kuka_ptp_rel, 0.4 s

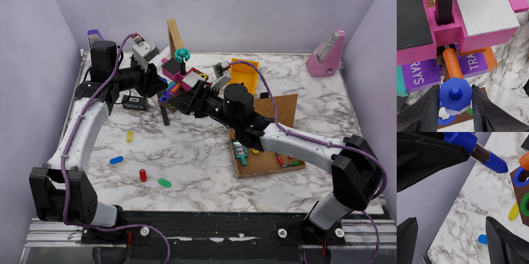R joints 48 93 64 24 -4 48, 316 108 267, 61 79 -8, 48 -45 -75, 50. L joints -5 80 74 -21 47 16, 376 157 277, 54 -77 -34, -80 -59 8, 23. Camera -175 60 936, 50 -1 -87, 0 -100 1

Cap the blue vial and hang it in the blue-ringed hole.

R: PTP_REL {A1 -0.42, A2 -0.38, A3 -0.04, A4 -0.69, A5 -1.27, A6 -0.54}
R: GRIP(49.6)
L: PTP_REL {A1 0.87, A2 0.31, A3 -0.68, A4 0.73, A5 0.20, A6 4.91}
L: GRIP(10.4)
